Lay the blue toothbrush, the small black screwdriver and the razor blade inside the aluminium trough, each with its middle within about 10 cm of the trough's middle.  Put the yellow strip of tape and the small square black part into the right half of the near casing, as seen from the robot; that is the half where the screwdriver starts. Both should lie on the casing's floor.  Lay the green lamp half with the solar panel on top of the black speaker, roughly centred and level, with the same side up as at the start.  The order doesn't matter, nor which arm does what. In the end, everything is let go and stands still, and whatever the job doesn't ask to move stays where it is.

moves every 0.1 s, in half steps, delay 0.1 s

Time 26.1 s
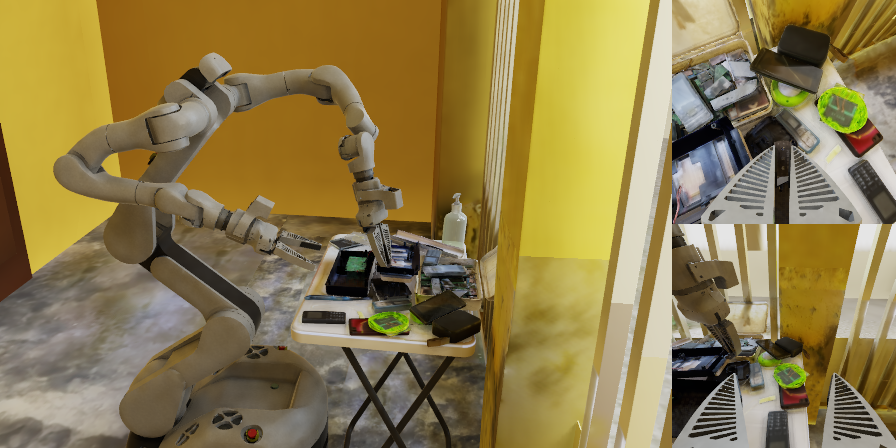C520 R488663634592538493493501400119e330610667 L537681671525596484444501417017e491555751

L538498635500504500500
L536498635
L536498633500502500500
L536498633500504500500e485510606
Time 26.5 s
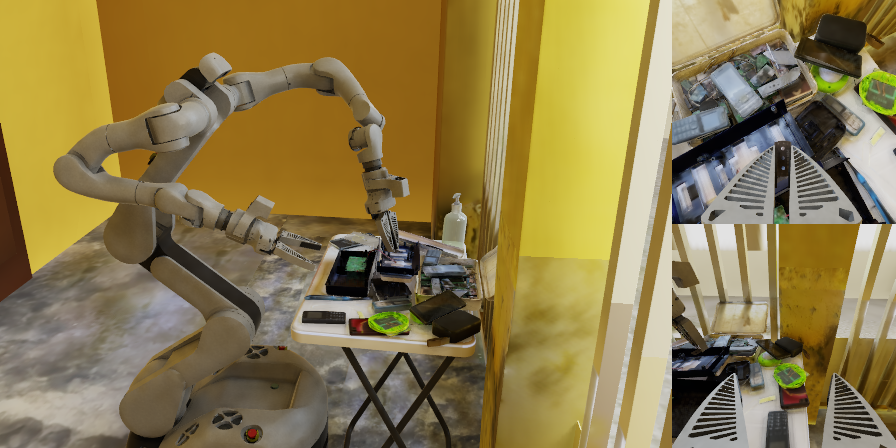C520 R488663634592538493493501400119e330610667 L545681697525596483441501419017e490553771

L534500633e479516605
L528508636498502504500
L528506634498504502500
L534502637
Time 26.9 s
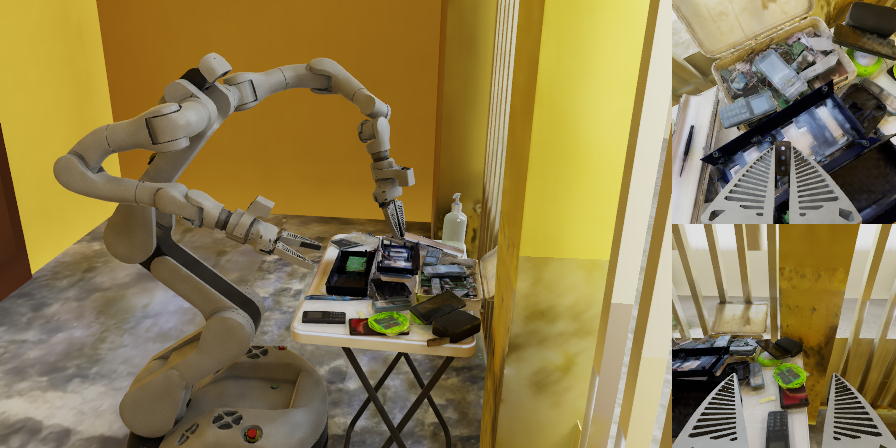C520 R488663634592538493493501400119e330610667 L552680726524595482437501422017e485554791

L532502635500502502500
L534502635e468518562
L534500635500502500500e468520558
L524514632
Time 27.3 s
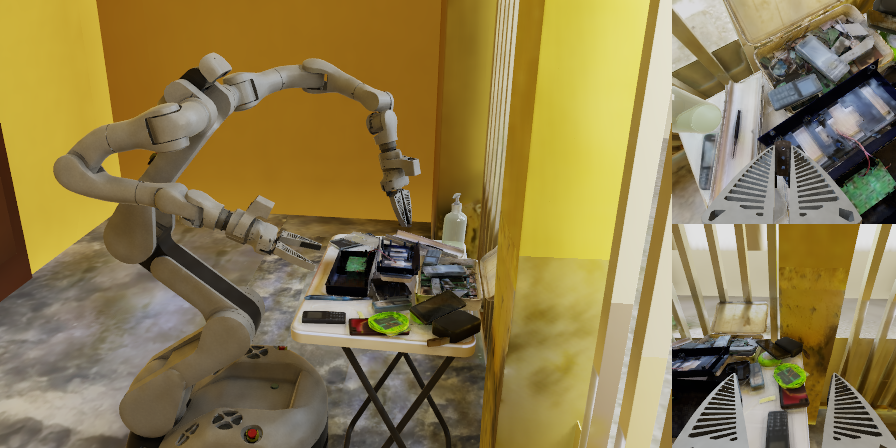C520 R488663634592538493493501400119e330610667 L560680752523595481435501424017e479556802

L523516624500502502500
L524528592
L523542564
L509570533
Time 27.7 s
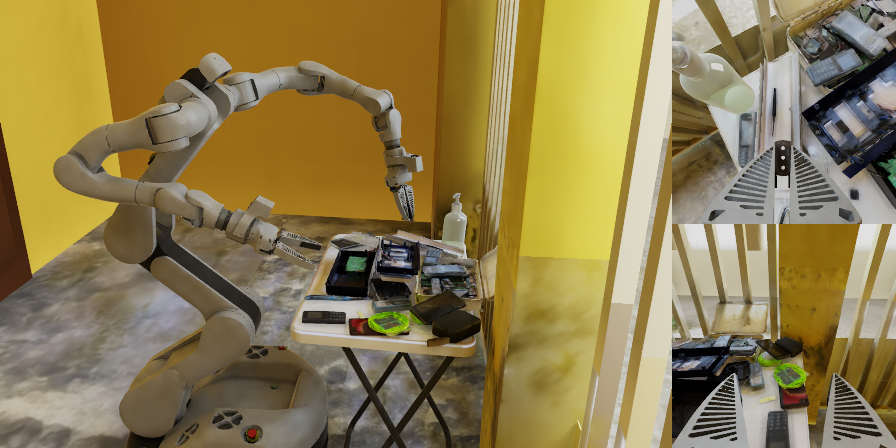C520 R488663634592538493493501400119e330610667 L563685768523596481434501425017e477559806

L504588516
L498580504e514552495
L498564502e510546497
L490548505
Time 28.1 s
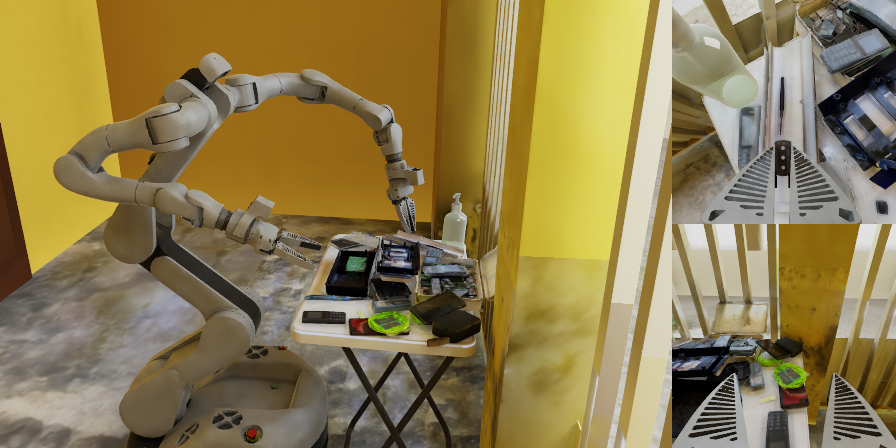C520 R488663634592538493493501400119e330610667 L564699770523596481434501425017e479566805

L494530505
L504510500500502500514
L504504500500502500510
L504504498500502500505
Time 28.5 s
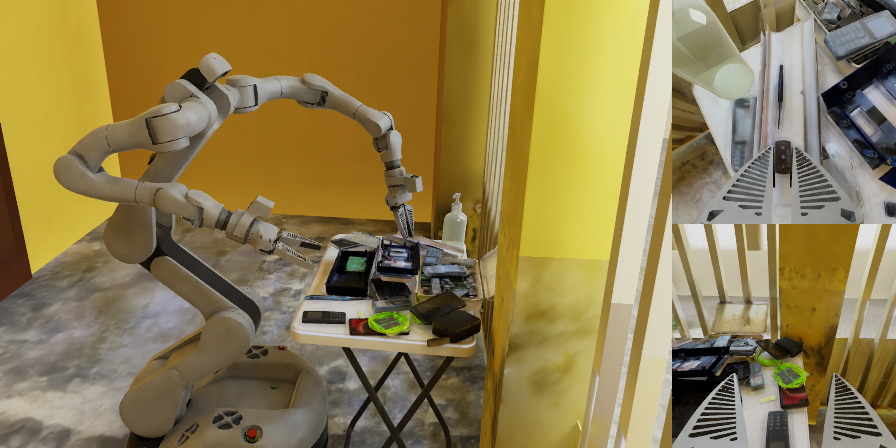C520 R488663634592538493493501400119e330610667 L563702770522596481434500425027e480569804

L502504500
hold
hold
hold
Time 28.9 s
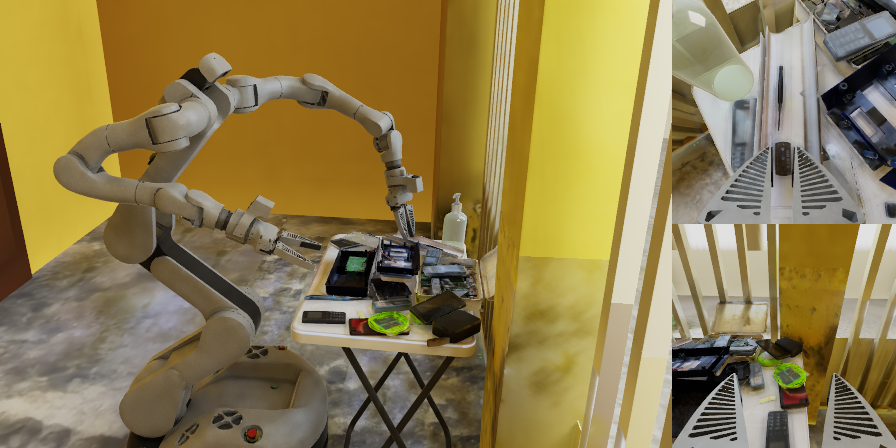C520 R488663634592538493493501400119e330610667 L564702770522596481434501425027e480569804

hold
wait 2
L500482500
L500464500
L498436496
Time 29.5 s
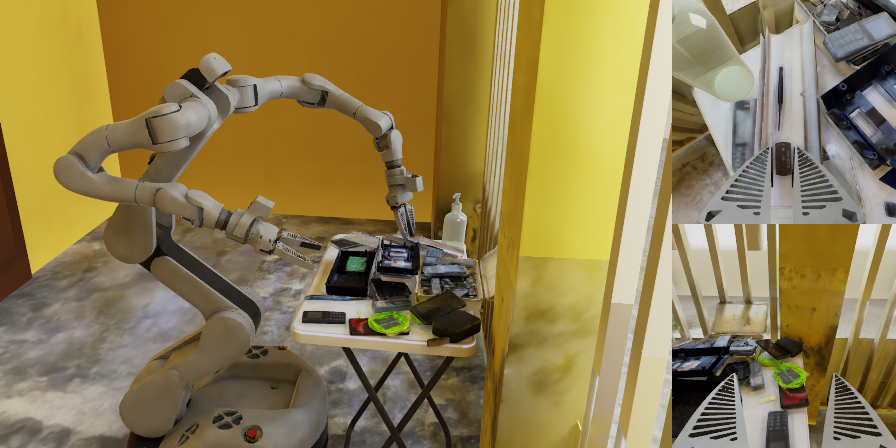C520 R488663634592538493493501400119e330610667 L564698770522596481433501425027e479566805

L495416492500498498500
L483412474498494498509
L472422463498492498509
L451448439498490498505
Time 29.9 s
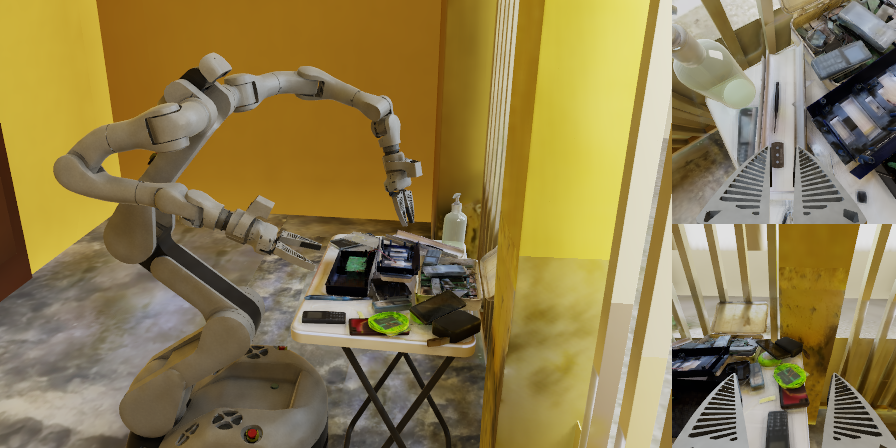C520 R488663634592538493493501400119e330610667 L560683763524595481437500422035e475562809

L438468424498488496500
L423488413500486498500e479518526
L418498408500486498500e488526517
L410512405498486498500
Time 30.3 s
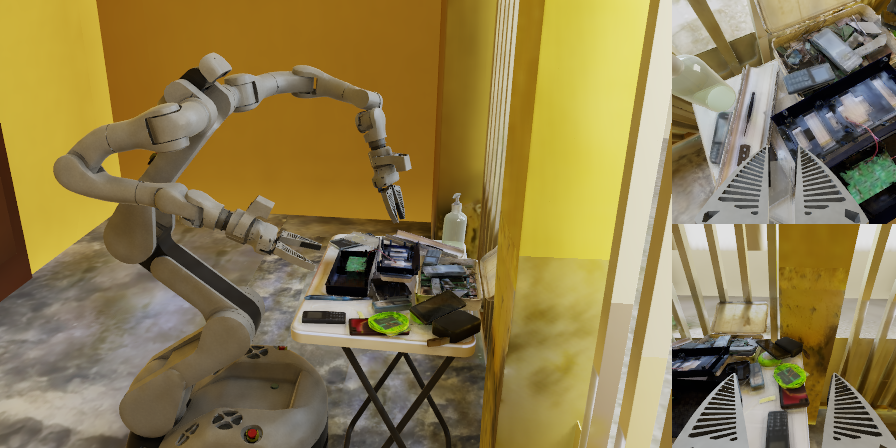C520 R488663634592538493493501400119e330610667 L546680745529594483446501416035e472562812

L418506402498484496500
L419502402498484496500
L419500396498486496500
L417500394498486496500
